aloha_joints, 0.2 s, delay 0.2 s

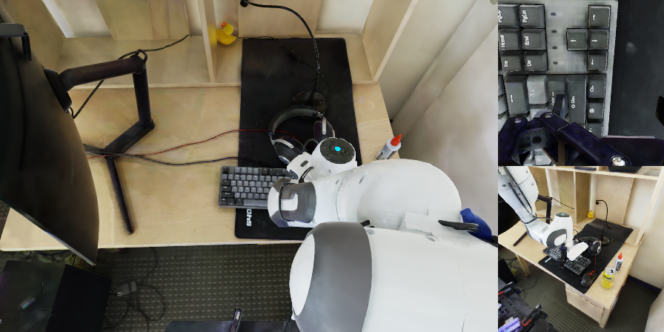R joints -21 22 9 -139 -9 160 -91, 480 -84 38, 0 0 -100, -100 6 0, 89. Camera 167 87 936, 45 0 -89, 0 -100 0
[-0.360, 0.385, 0.161, -2.419, -0.163, 2.792, -1.591, 1.00]

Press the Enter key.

[-0.361, 0.412, 0.157, -2.408, -0.162, 2.808, -1.596, 1.00]
